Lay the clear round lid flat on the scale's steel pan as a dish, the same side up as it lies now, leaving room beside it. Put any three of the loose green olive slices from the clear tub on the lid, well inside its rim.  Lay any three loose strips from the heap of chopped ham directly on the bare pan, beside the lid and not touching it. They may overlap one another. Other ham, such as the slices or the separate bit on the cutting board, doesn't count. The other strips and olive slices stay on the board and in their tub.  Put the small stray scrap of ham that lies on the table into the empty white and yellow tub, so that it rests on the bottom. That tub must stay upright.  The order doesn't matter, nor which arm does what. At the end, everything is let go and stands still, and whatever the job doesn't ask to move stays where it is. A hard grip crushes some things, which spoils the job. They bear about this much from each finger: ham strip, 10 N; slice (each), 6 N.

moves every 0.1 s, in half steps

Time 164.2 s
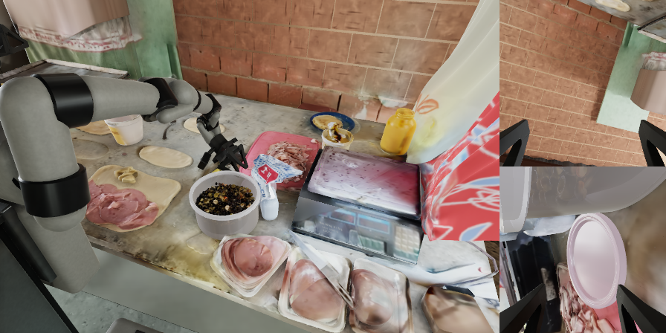C537 R494654445565553445458585532056e446574410 L347559454527535590406529517089e284606384

R494504502
hold
hold
hold
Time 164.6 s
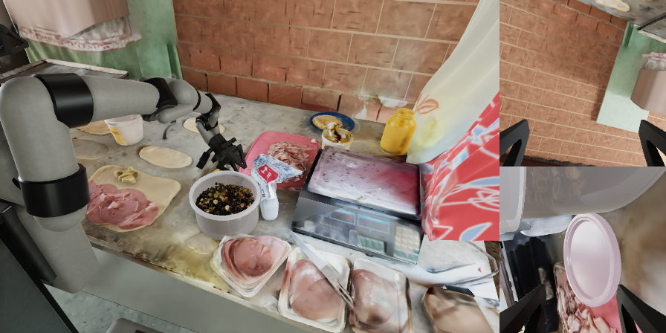C537 R493655446564554446457584533056e446574410 L347559454527535590406529517089e284606384

hold
hold
hold
R501516497
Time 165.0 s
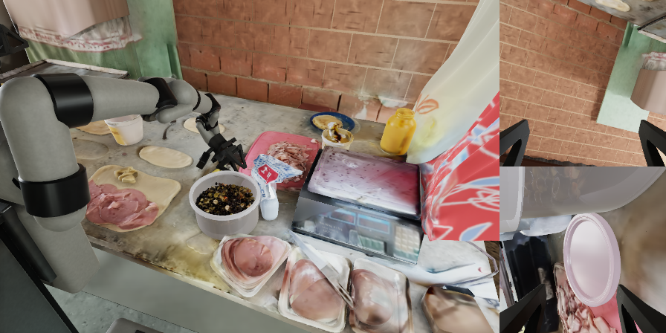C537 R493655446564554446457584533056e446574410 L347559454527535590406529517089e284606384

R504532494
R505536490
R506530487
R511516488497500497500
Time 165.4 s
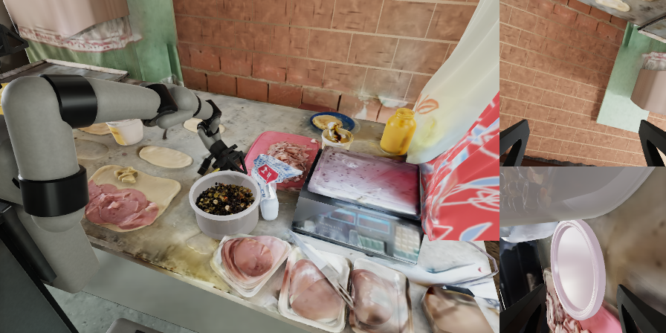C537 R494661444564555446456584532056e445578411 L347559454527535590406529517089e284606384

R515510489
R515508487496500493500
R513504489493500492500
R511502490493500492500
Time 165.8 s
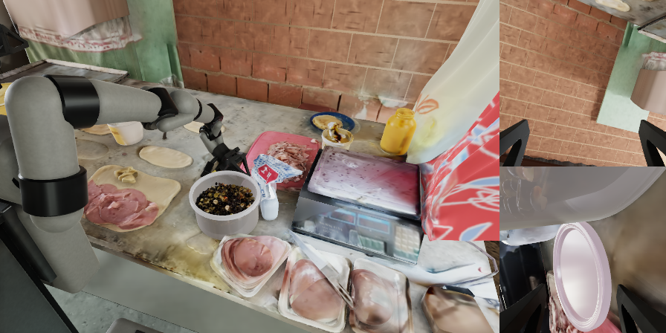C537 R496662443566551444460586531056e445580411 L347559454527535590406529517089e284606384

R509500491493500492500
R506500492494498496500
R503502495494498496500
R503500497
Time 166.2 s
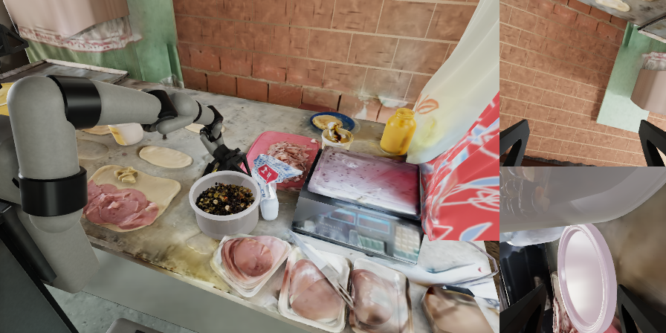C537 R497662442567547443463588529056e445581411 L347559454527535590406529517089e284606384

hold
R501500497498500501460
R501500497498500501460
R503500497499500498460
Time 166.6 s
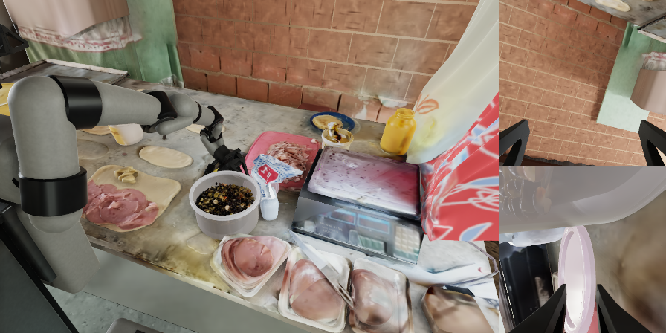C537 R498662441568546443463589528017e444582411 L347559454527535590406529517089e284606384

R499500498499500498476
R498500501501500502490
R501500502503500501490
R500500500502500499490
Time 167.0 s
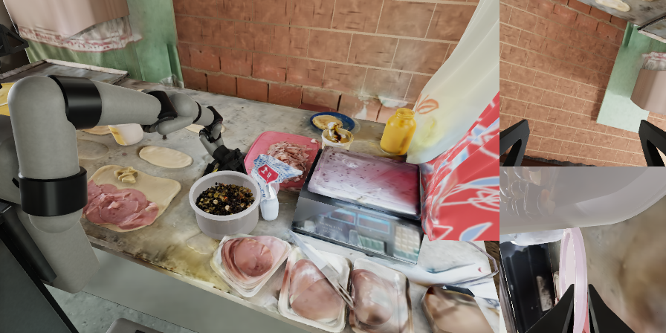C537 R497661441568546443463589527010e444582411 L347559454527535590406529517089e284606384

R497498503
R499490504
R504474505
R506458506
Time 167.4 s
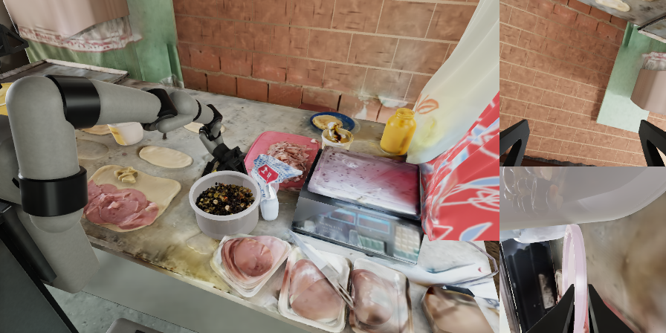C537 R497659442568546443463589528009e445580411 L347559454527535590406529517089e284606384

R510438511
R513428513
R509450509500500500493
R508476504
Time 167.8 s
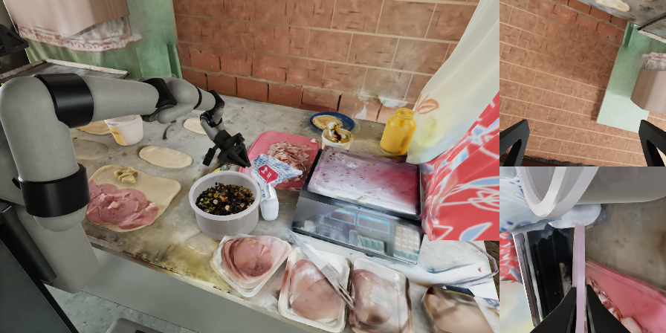C537 R499649445568547444463588528007e445574410 L347559454527535590406529517089e284606384

R501498497497502499493
R501500496497502499493
R503498497499500498493
R500498500
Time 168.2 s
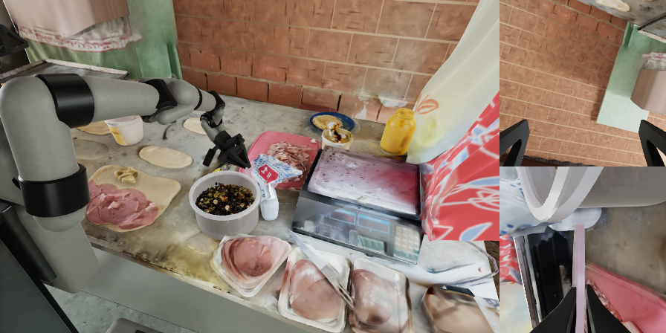C537 R498649444568546443462589527007e445575410 L347559454527535590406529517089e284606384

hold
R504496501
hold
hold
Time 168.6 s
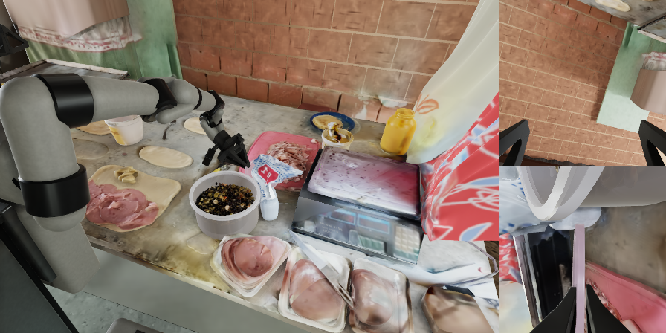C537 R499649444568546443463589527007e445573410 L347559454527535590406529517089e284606384

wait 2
R510462511506488498493
R522424522514476497493
R538392532520468496493
R552384529523468492493
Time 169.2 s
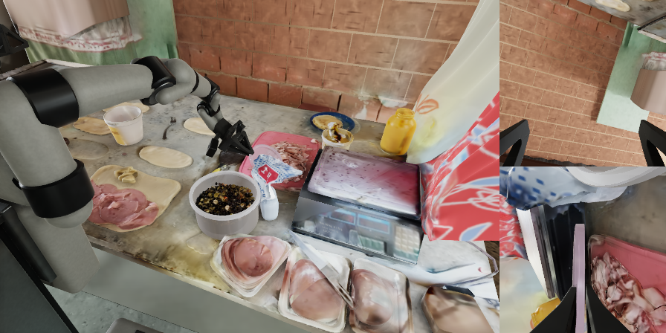C537 R503636448577549460459587528007e448560405 L347559454527535590406529517089e284606384

R562404515511468496493
R567422505503468501493e532446456
R567442492496472501493e539466460
R566460482495478504493
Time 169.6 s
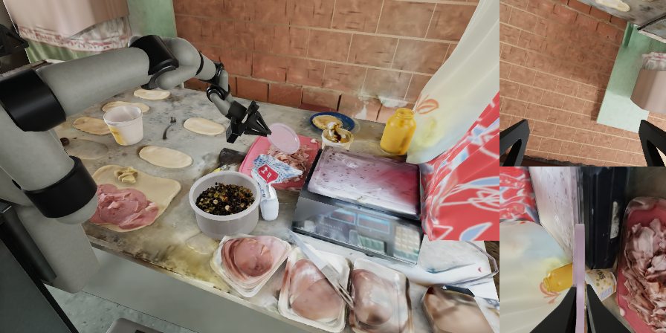C537 R517621450584550479454586521007e452548397 L347559454527535590406529517089e284606384

R564470477492478503493
R560474478494478502493
R561480469496480501493
R562482465498480501493e544482443
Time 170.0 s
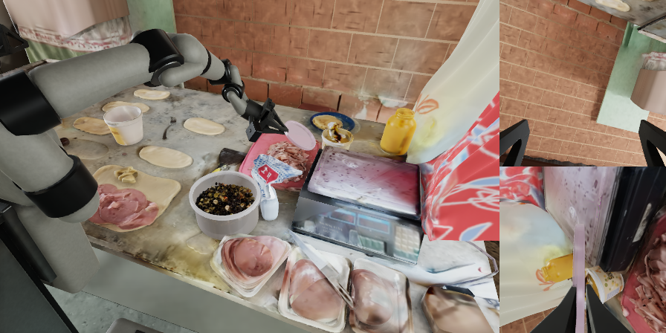C537 R529616445586549491451587509007e457544390 L347559454527535590406529517089e284606384

R560490459498480501493e548484435
R560496453499482503493
R557504449499482503493
R555502450499482503493
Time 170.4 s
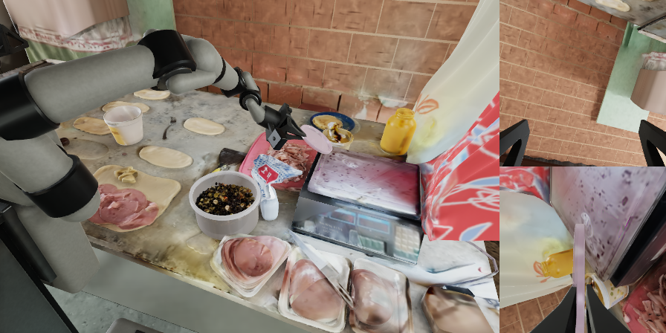C537 R540616436586550502450586501007e465542378 L347559454527535590406529517089e284606384

R552498455500482500493
R554498454500482500493e533502434
R554500453499482503493e534506432
R558506445499484503493
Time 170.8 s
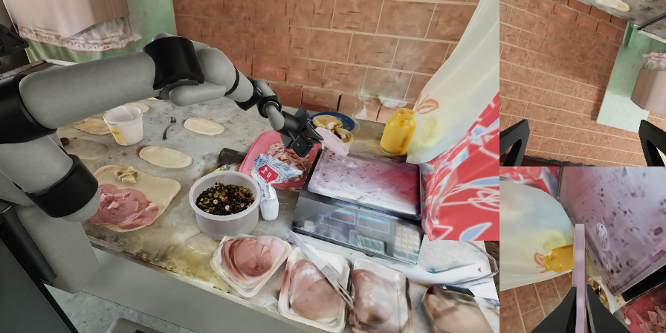C537 R552614429585550515450587494007e470541367 L347559454527535590406529517089e284606384

R555512444496484501493
R552510449496482501493
R552502455499480503493e517510450
R556500452500482500493e518514452
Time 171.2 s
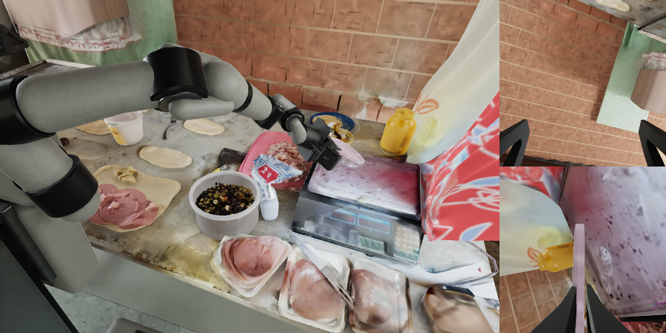C537 R562616420582551526451586485007e472542358 L347559454527535590406529517089e284606384

R560504440498484501493
R555510444497482503493
R554512448496482501493
R555514450498482501493
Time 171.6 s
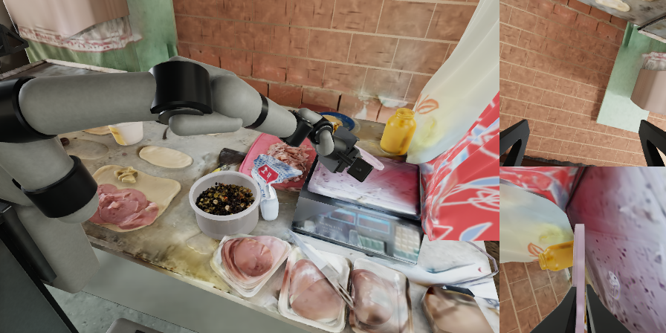C537 R573616411578551537453586479007e475545353 L347559454527535590406529517089e284606384

R534540463496488501493
R519560475
R497564491
R487558498
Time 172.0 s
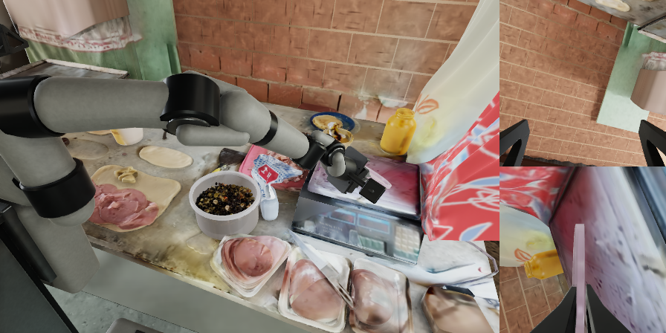C537 R577626405576552537454585475007e477550353 L347559454527535590406529517089e284606384

R485544499
R480548496
R475554494
R471564489498500507493
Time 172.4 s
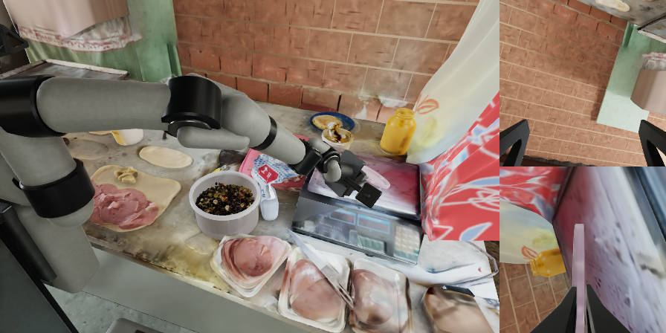C537 R576628405579547540458588479007e478551353 L347559454527535590406529517089e284606384

R472558491494500508515
R473554490493498511515
R481540494492498509512
R497508499
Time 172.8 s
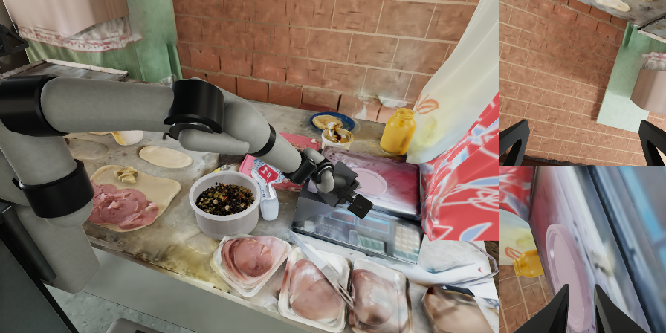C537 R572636404576552538454585476020e478552353 L347559454527535590406529517089e284606384

R501498502
R499498504
R499498504
R489500497
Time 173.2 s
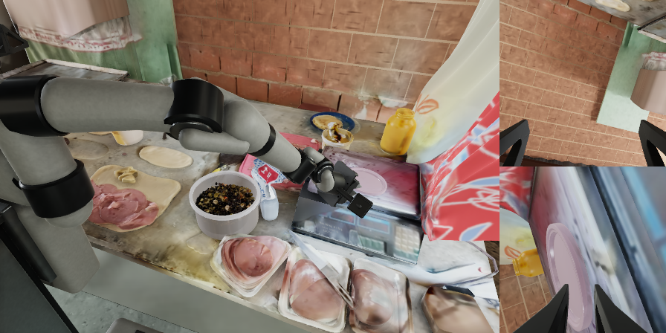C537 R572636404576552539454585476020e478552353 L347559454527535590406529517089e284606384

R480500490
R475498489
R484492482
R491490486
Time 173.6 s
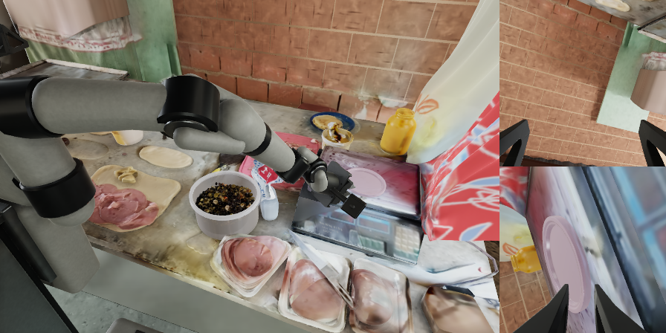C537 R568635403575553539453585476020e477549350 L347559454527535590406529517089e284606384

R493482492
R493474492
R496478493
R499492496
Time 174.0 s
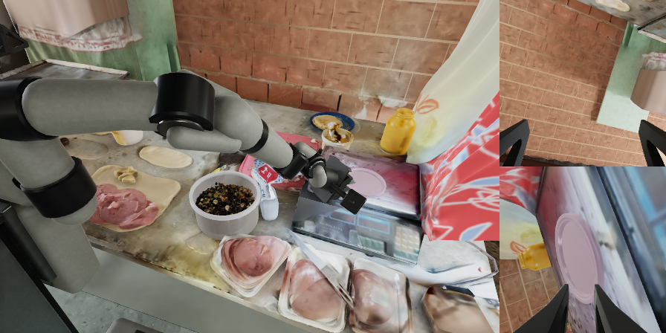C537 R567631403576551540454586477020e476547348 L347559454527535590406529517089e284606384

R499502496
R498506494
R498504494
R498504494
R498504494
R501502496
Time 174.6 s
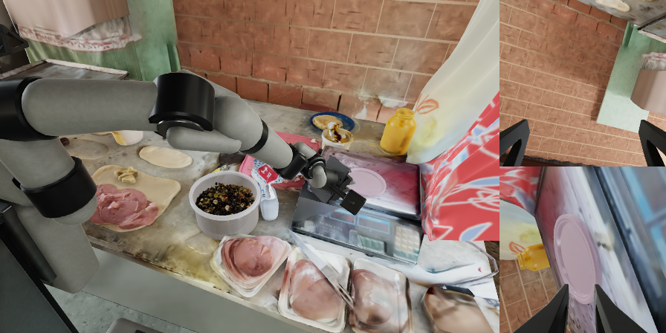C537 R567631402576552539454585476020e476547347 L347559454527535590406529517089e284606384

hold
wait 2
R496460495497506509500
R491418491493512517500
R480394496496516520500
